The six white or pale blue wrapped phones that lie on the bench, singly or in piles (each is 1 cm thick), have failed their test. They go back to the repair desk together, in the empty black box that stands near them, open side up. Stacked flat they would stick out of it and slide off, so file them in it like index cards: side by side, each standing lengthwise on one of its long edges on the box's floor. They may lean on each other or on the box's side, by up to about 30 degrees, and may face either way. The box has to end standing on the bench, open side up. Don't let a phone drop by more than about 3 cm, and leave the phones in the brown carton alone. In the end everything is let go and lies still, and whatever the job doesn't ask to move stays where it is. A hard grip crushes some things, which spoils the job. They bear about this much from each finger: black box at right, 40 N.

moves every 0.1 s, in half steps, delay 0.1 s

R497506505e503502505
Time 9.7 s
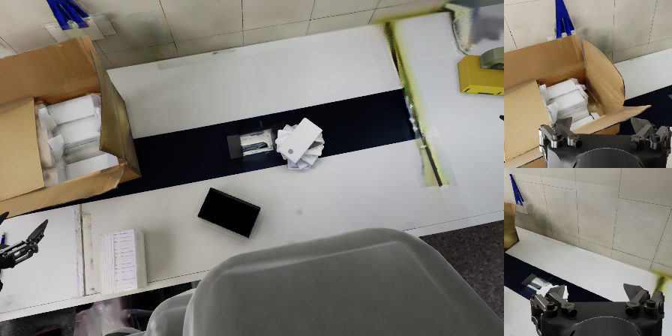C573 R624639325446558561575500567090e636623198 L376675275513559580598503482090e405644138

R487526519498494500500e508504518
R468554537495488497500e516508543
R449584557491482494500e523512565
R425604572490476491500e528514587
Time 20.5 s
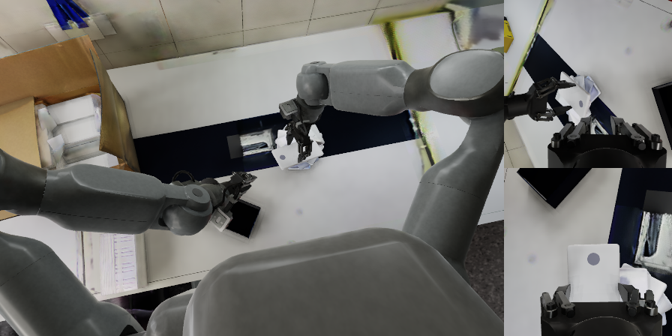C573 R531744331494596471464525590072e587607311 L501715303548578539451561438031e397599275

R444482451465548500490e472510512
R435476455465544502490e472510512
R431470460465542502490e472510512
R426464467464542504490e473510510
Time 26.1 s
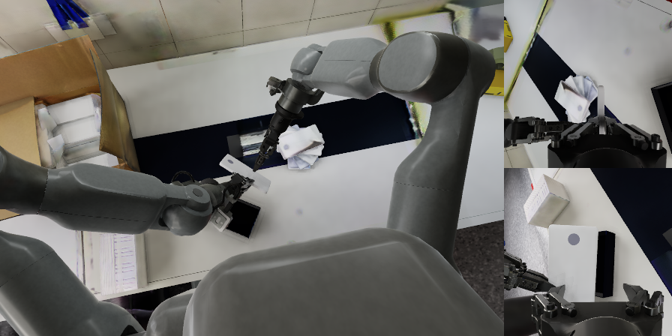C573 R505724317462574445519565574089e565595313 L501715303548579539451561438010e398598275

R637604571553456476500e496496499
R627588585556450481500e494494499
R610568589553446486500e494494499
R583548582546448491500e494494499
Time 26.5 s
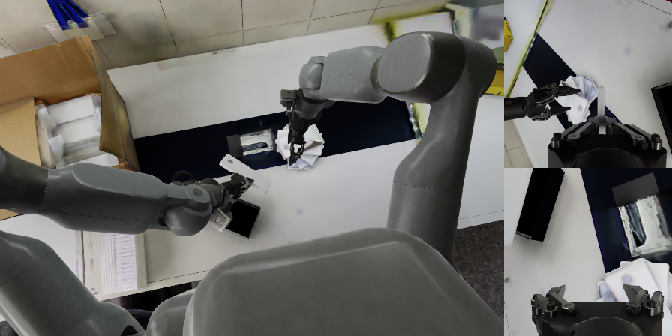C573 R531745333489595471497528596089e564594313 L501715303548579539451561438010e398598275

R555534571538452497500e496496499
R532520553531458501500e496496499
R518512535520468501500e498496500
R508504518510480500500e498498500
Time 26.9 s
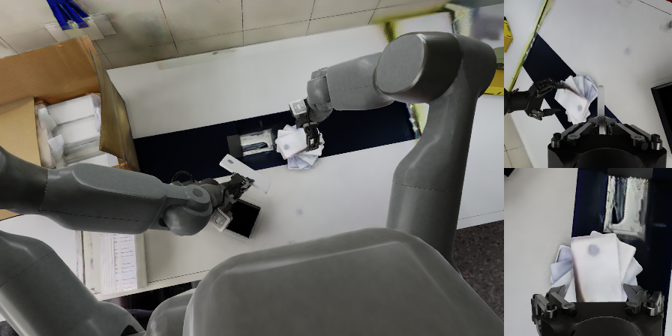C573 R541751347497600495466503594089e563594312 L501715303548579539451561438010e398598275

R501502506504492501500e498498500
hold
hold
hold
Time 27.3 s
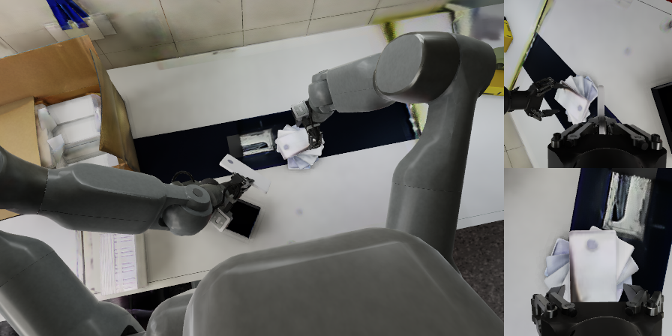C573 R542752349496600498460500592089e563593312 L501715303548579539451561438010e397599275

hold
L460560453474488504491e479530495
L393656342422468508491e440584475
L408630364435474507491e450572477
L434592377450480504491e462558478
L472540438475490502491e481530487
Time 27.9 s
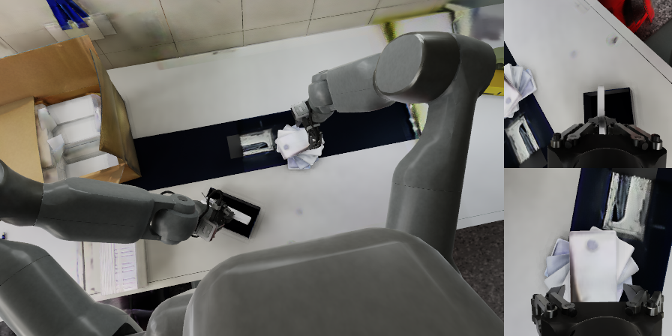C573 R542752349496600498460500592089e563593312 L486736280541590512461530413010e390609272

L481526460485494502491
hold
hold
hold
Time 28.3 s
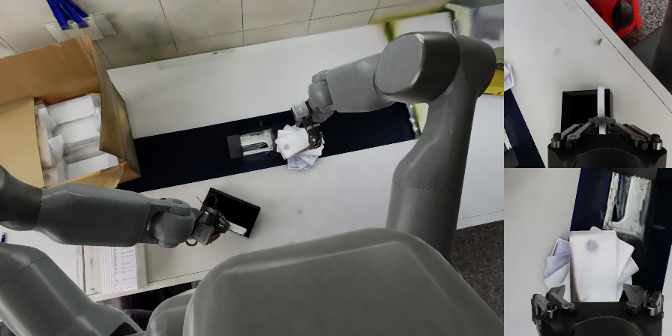C573 R542752349496600498460500592089e563594312 L483740274540591507463523410010e389612271

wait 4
R498508500 L502510500
R496518499 L504520501
R499522498 L506526501
R499518498e515518506 L506526501
R498514500e519516505 L504528501e523508524
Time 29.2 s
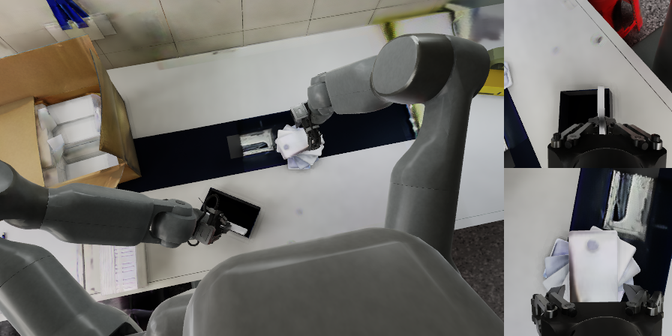C573 R542754349497600498460500592089e563595313 L484743275540591507463523410010e390615272

R497514497 L502528500e525506525
R500514498 L497530497
R500514498 L497530497
R500508500 L499520498
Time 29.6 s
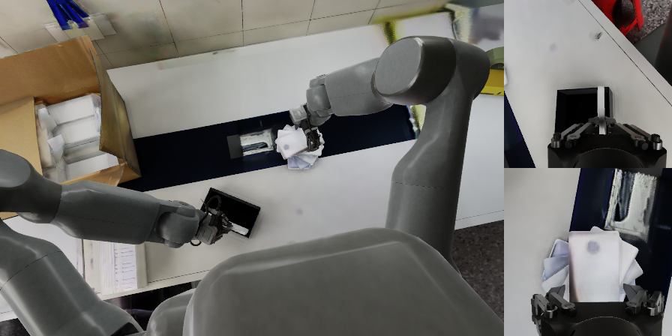C573 R541757349496600498460500592089e565598314 L484749275540591507463523410010e393618276

R500504500500502500470 L499514498
R500502502500502500470e516506500 L500512500e515500514
R500500502500502500478e518506500 L499510498500500500514e517494514
R500500500500502502488 L498504500500500502506
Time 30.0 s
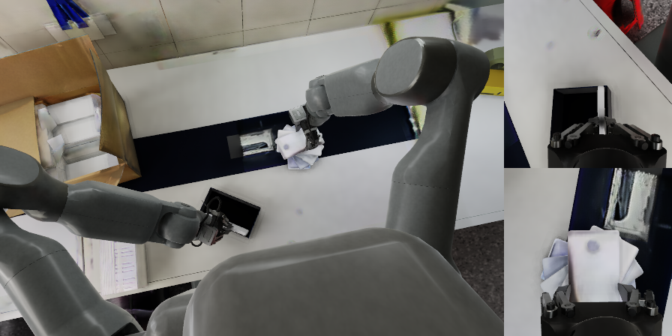C573 R541757349497600498460500592072e566598314 L485752275541591507463524410011e394619277

R500492500500500502488
R500486500500500500488 L498500500
R500482500
R500478502 L497490497
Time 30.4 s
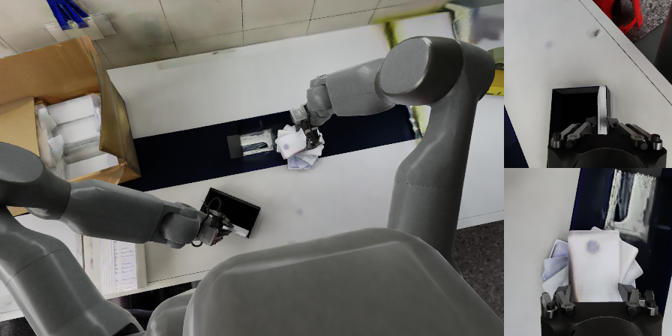C573 R541756348496600498460500592072e567598313 L485752275540591507463523410016e395618278

R501474502 L496480493
R501470502 L495474488e502468499
R501470502 L493476488e504466499
R501470502 L497476489500500500515
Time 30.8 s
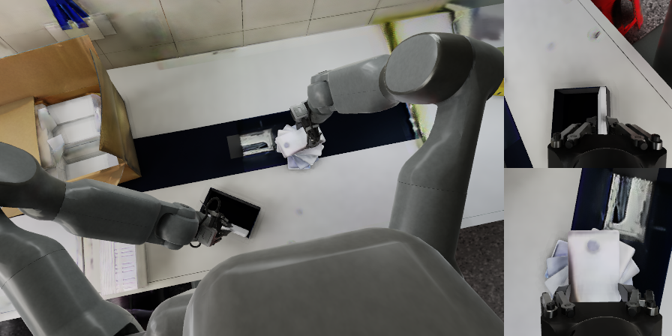C573 R541751348496600498460500592072e567594312 L484748274540591507463523410016e395615277

R501470502 L497476487500500500515
R501480502 L498486491500500500511
R500490502 L497496495
L497500497
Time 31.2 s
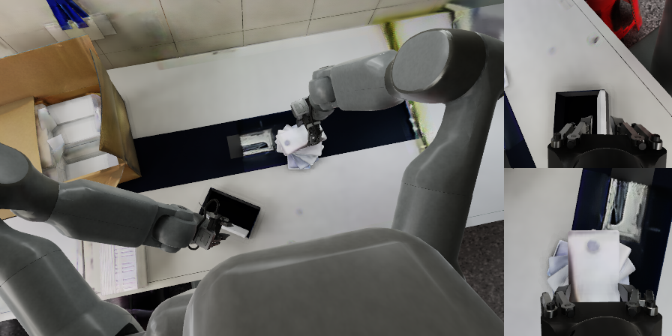C573 R541747349496600498460500592072e568591311 L484744272540591508463524410030e395611276

hold
hold
hold
hold
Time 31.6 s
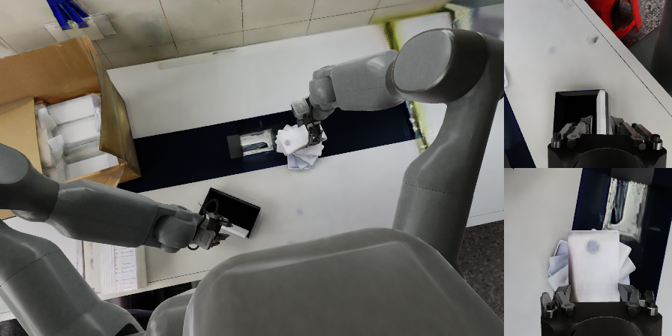C573 R541747349496600498461500592072e568591310 L484744272540591508463524410030e396610277

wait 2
L531472543516512494500e509484504
L605398627552536482500e532448512
L669326674577556474500e553420517
L653336630565550477500e547428511
L575418556531524489500e524466504
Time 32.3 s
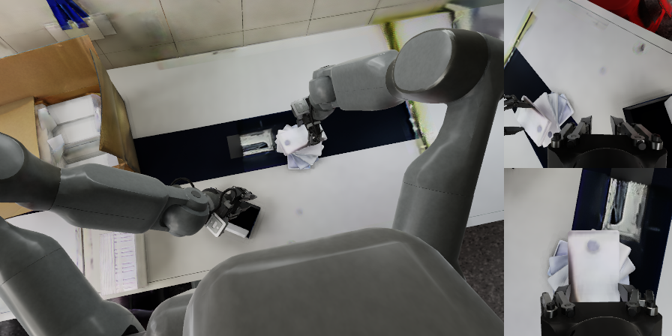C573 R541747349496600498461500592072e569591310 L508718297557577528446561442030e401601278

L518482511507504498500
hold
hold
L504498499
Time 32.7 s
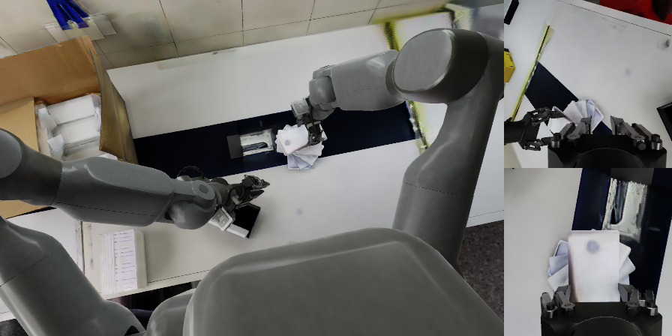C573 R541747349496600498461500592072e569591310 L510716299558576529446563444030e403598279

L504498499
hold
R500504490496508501490e510506500
R496512458484526504490e535518500
R486518414469548511490e564536499
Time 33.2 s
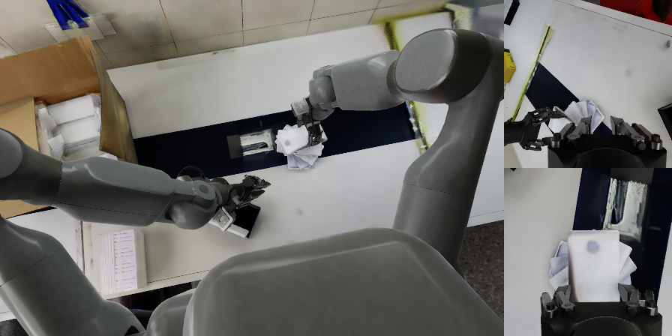C573 R541747346496600494468504595072e573593310 L510716299559576529446563444030e403598279

R471514375453566515490e590550495
R450494352439576520490e607562485
R424462347430578526490e613566476
R409428366427574529490e611564468
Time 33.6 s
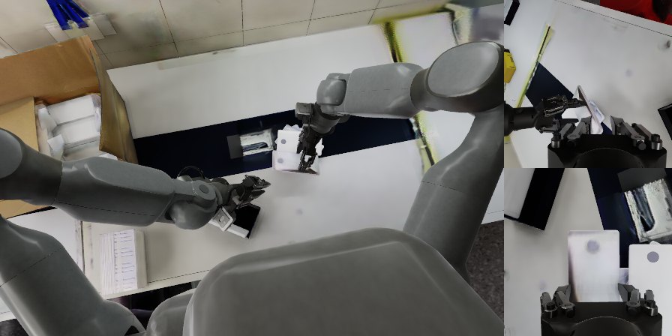C573 R533746321478592467508536593072e587600309 L510716299559576529446563444030e403598279

R411408402433564531490e598558462
R426408441446550528490e577546463
R455436473467530519490e547528475
R482472491487512509490e521512489
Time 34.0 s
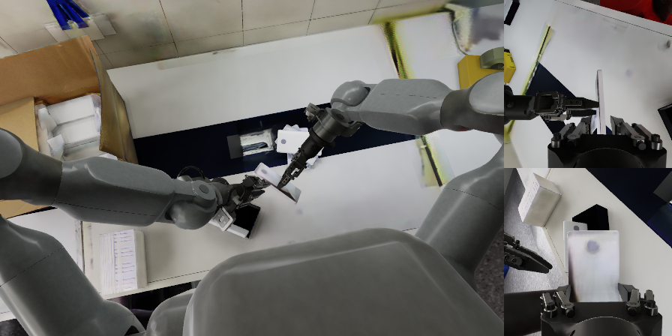C573 R518729304446566448530573561072e603610303 L510716299559576529446563444030e403598279

R495494497
R499500498
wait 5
R496492493
R493486488
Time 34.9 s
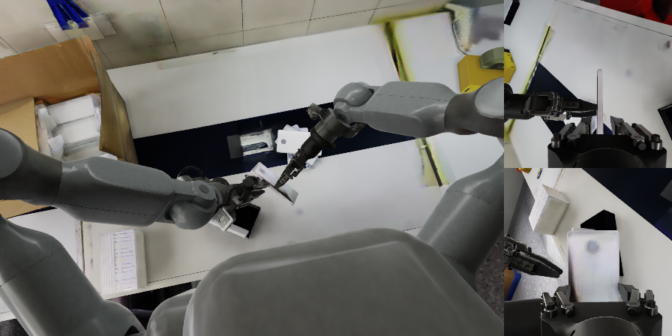C573 R516727303442562447530576558072e605611302 L510716299559576529446563444030e403598279

R492480484e483464504
R491480485e476456506
R496482484
R492482484
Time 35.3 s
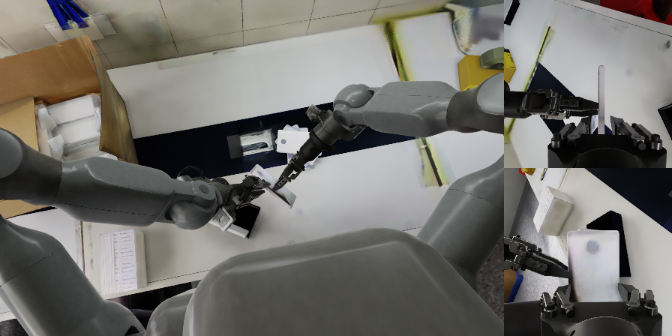C573 R514723300442562447530576557072e603606302 L510716299559576529446563444030e403598279

R494488490e483474504
R499494496e482480506
R504502499
hold
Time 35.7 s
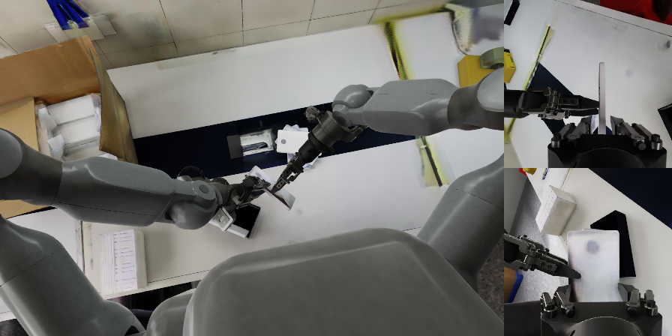C573 R513722298442562447530576557072e602602302 L510716299559576529446563444030e403598279

hold
L500500500500500500470
L500500500500500500470
L500500500500500500480
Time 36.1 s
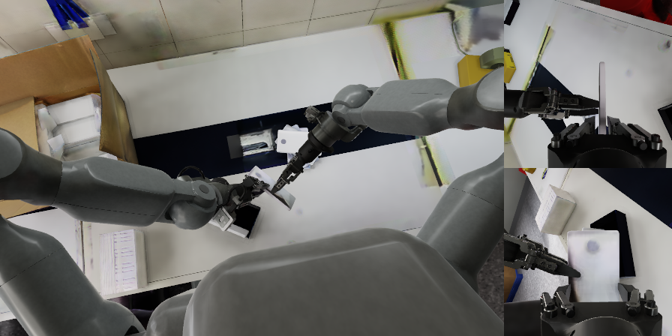C573 R513722298442562447530576557072e601602302 L510716299558576529446563444010e403598279

L501498502500502500491
L501498502500502500491
L501498502500500500491
R500500500500500500518
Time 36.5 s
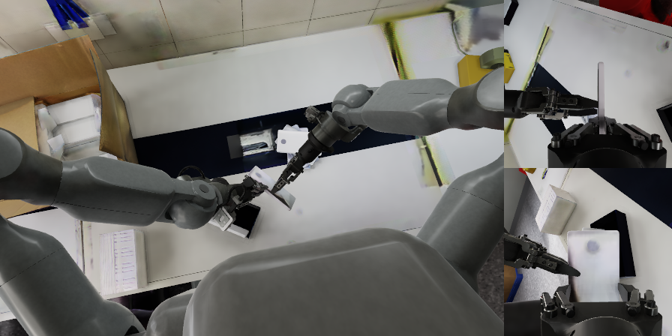C573 R513722298442562447530576557072e601602302 L510716299558576528445563444010e403598279

R500500500500500500518
R503496503500500500515e478480507
R505494505500500500505e471472507
R514488510
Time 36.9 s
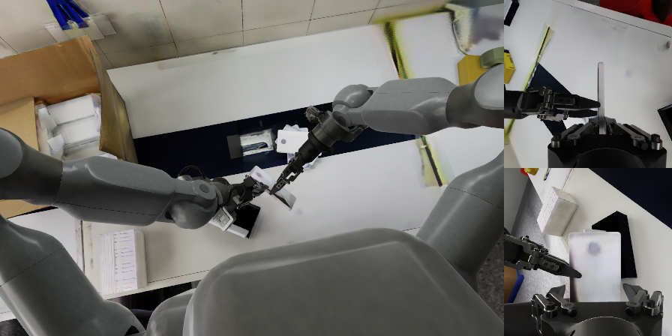C573 R513721298442562447529577557089e600600302 L510716299559576528446563444010e403598279

R515482514
R517478514
R515476514e480464497
R510486509e477470501
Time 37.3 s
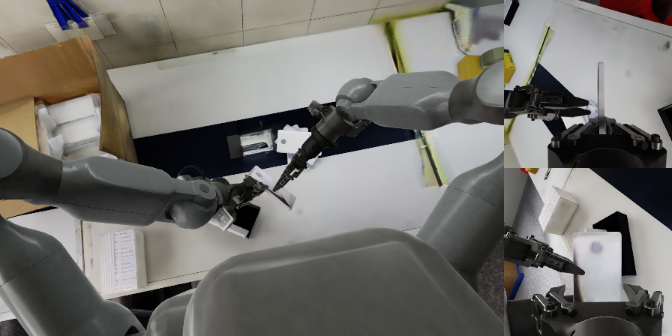C573 R516716300441561447529577557089e598596302 L510716299559576528446563444010e403598279

R507498504
hold
hold
hold
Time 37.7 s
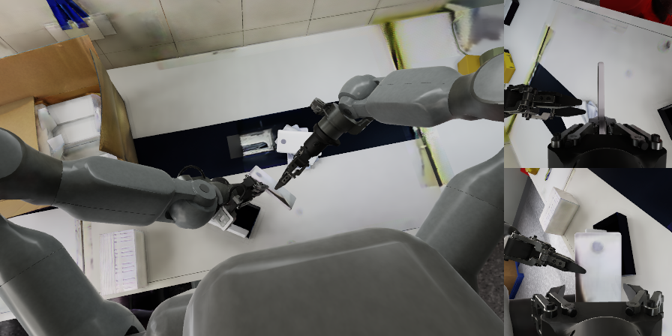C573 R516716301442562447530576557089e595594302 L510716299559576528446563444010e403598279

R508514508505498497500e500502502
R531550526519490490500e497508505
R559594554538482480500e493516511
R576620583551474476500e492524515
R579624612560470474500e489530518
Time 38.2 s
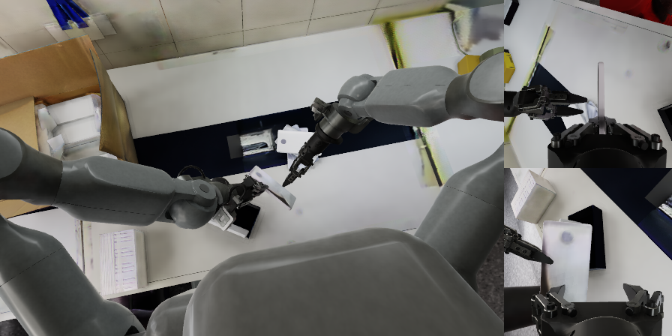C573 R527732312457580459530556578089e595596304 L510716299558576528446563444010e403598279

R570612635563468477500e487532519
R554588641563466480500e487532518
R533562632555470487500e490530514
R513538604543476492500e493524511
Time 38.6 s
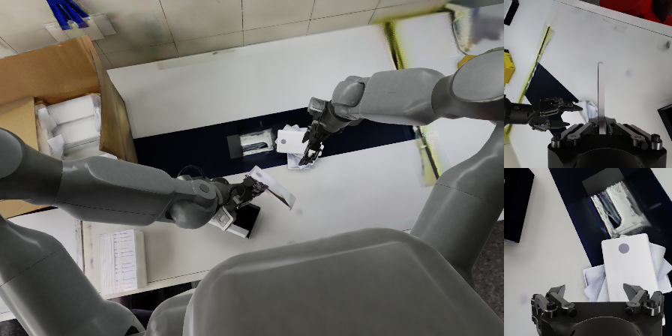C573 R539750337474596488516516597089e593600306 L510716299558576528446563444010e403598279

R505522565526486496500e494516507
R501510523510494500500e497508503
R501504504
hold
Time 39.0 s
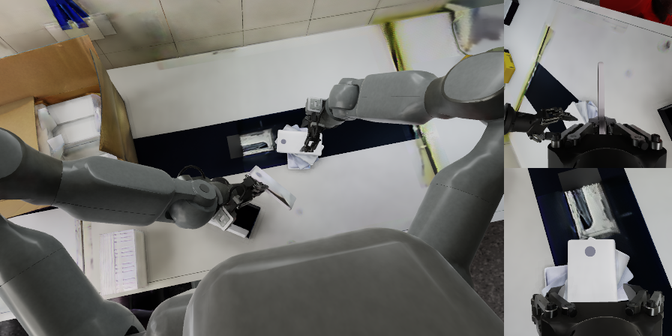C573 R540754348477597502508500600089e592603308 L510716299558576528446563444010e403598279

hold
hold
L451536490484490506491e478508488
L351606453447464516491e434528459
L285648404417446521491e401546432
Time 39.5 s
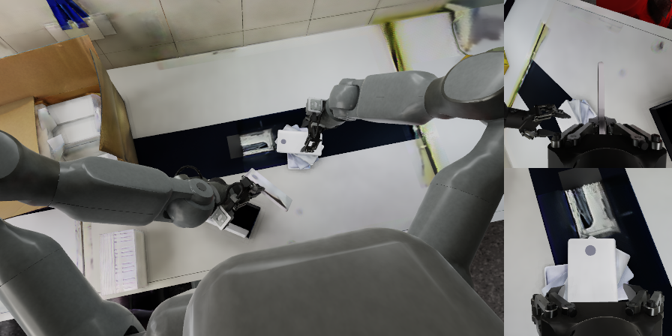C573 R540754348477597502508500600089e592603308 L498725295552583521449550430010e399600275

L325616393429454513491e419542437
L423550444468478504491e463520468
L485512484492496500491
hold
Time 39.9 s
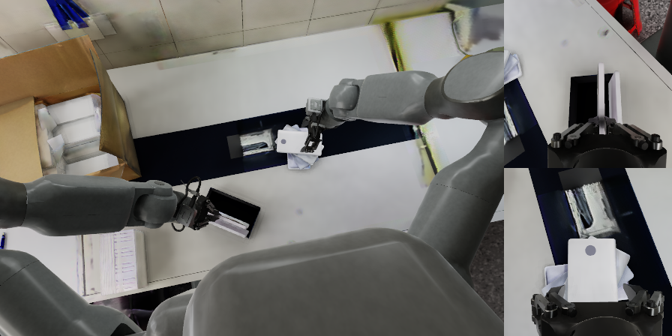C573 R540754348477597502508500600089e592603308 L476739282544590504463522410010e388605267

L503500497
L503500497
L503500497
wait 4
R498510500 L500512498
R497522497500502500500 L502522499
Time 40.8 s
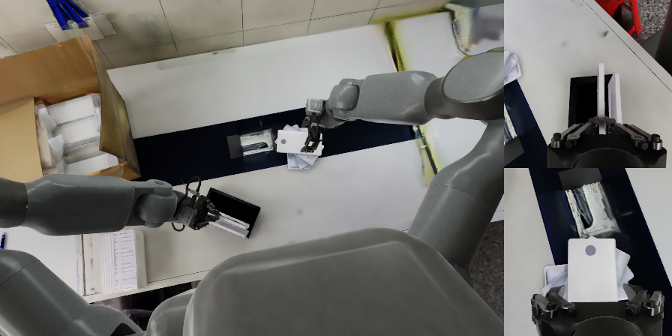C573 R540754348477597502508500600089e592604308 L476739282544590503463521410010e388605268

R497522497 L502528500
R494516499 L500528502
R495512503 L500528502
R495512503 L498530500
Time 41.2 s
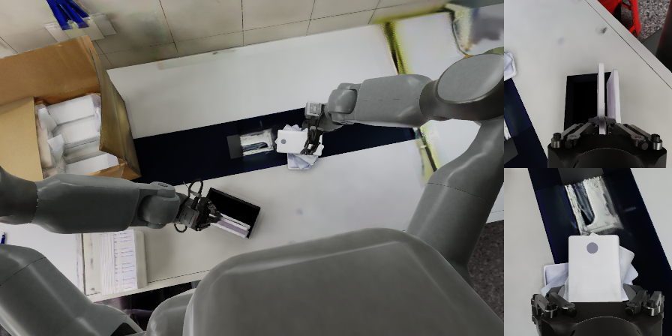C573 R540758348477597502508500600089e591606309 L477745282544590503463521410010e389610270

R498510501 L496530499
R496508501 L497528497
R495504503 L496518499
R495502503500500500470 L497514497
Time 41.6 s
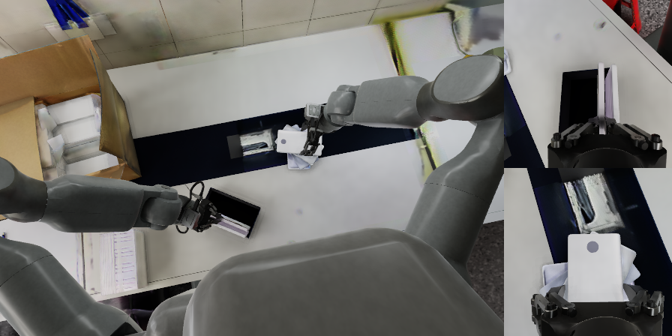C573 R540760347477597502508500600089e591608309 L477750281545590503463521410010e390613272

R495498503500500500470 L496514499
R495498503500500500478 L497510497502500500514
R497498503500500500488 L498504500502500500506
R497490503500500500488
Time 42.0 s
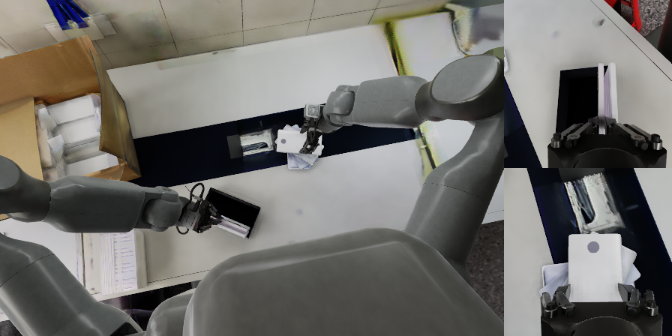C573 R540760348477597502508500600072e590607309 L477751281545589504463522410017e390614273

R498482501500500500488
R497480503 L496500499
R500478502 L495490495
R502476500 L494480492
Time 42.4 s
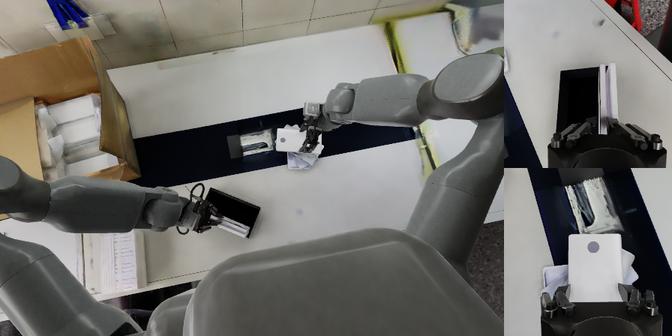C573 R539757348478597502508500600072e591605309 L477751281545589504463522410016e390614272

R500472502 L494474492
R500470502 L494474492
R501472502 L494476492500500500515
R501472502 L494476492500500500515
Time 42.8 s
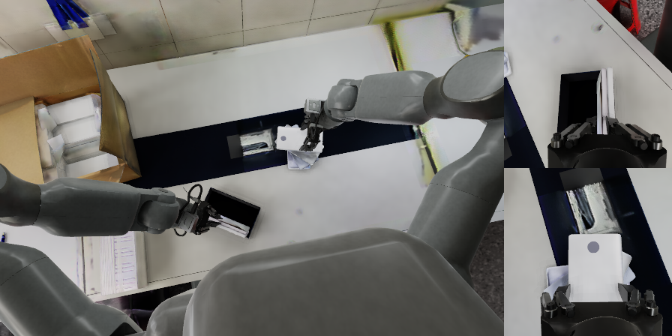C573 R539753348478597502508500600072e592603308 L476747280545589504463522410017e388611270

R501482502 L497486495500500500511
R500490502 L499494498
hold
hold
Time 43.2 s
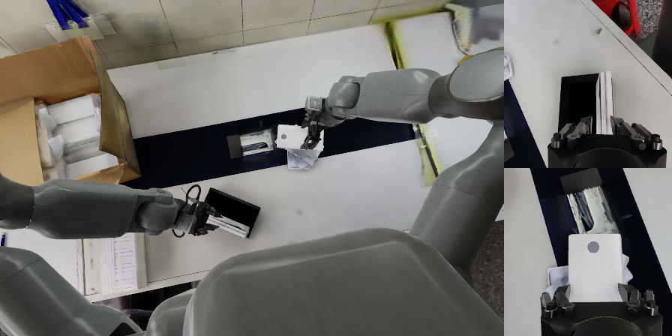C573 R539750348477597502508500600072e592601307 L476744279545589503463522410030e389607269

hold
L532470529512512495500e509486504
L613400577540538479500e527462517
L680336596561562468500e546440524
L656352559552554474500e541446518
L576426519524526487500e520474509
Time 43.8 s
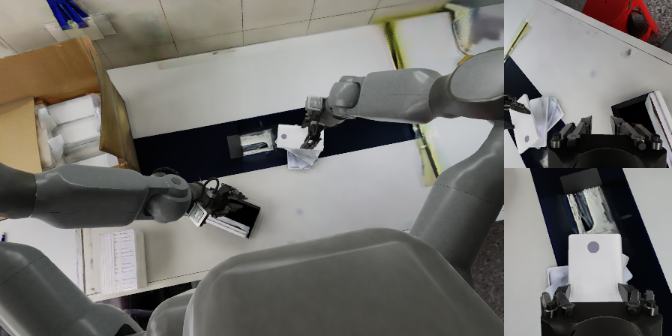C573 R539750348477597502508500600072e592600306 L502720293561578514444555438030e393601271

L518484500505508497500
hold
hold
hold
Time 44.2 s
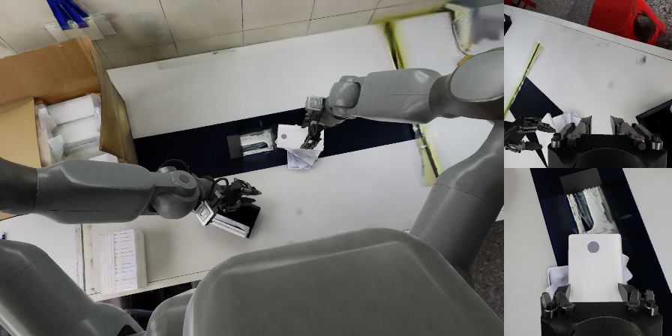C573 R539750348477597502508500600072e593601306 L504718293563577513443557441030e395599272

R487508468488508505490e513514497
R453518390460528519490e546548489
R408508304429550536490e583584473
R376464266406562549490e607606450
R371406295402562554490e611604433
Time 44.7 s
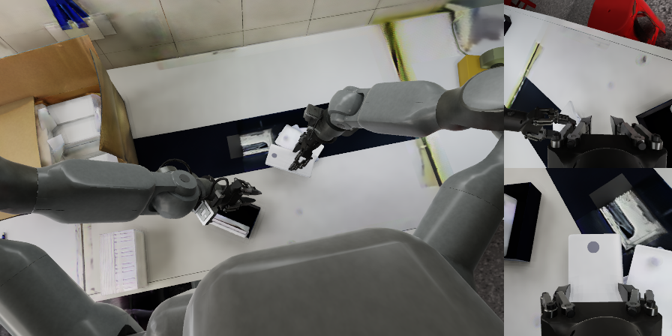C573 R527749321459588476529537588072e602610303 L504718293563577513442557441030e395599272

R395374365417552552490e596582427
R440400434448534537490e563550444
R479456478480516516490e530522470
R495492497497504503490
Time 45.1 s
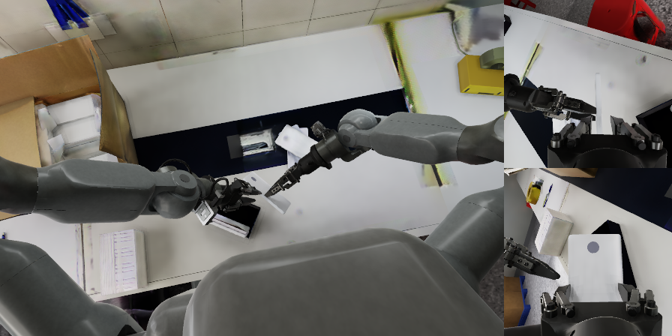C573 R509729297427554458532582548072e618624292 L504718293563577513442557441030e395599272

R499498498
hold
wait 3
R495492495
R492484490
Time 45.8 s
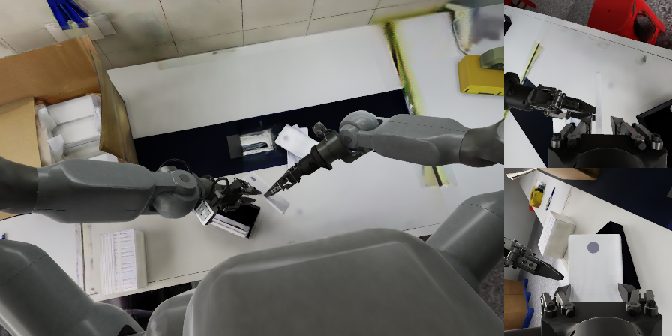C573 R509729297427554458532582548072e619624291 L504718293563577513442557441030e395599272

R489478487
R488476489e492468506
R490476489e487462511
R493478488
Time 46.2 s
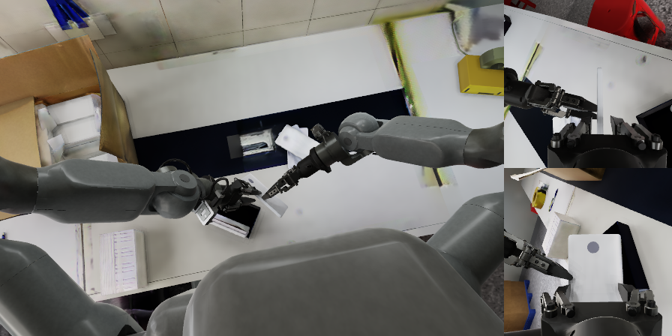C573 R507725294426553458532582548072e620622290 L504718293563577513442557441030e395599272

R493486494
R497494497
hold
hold
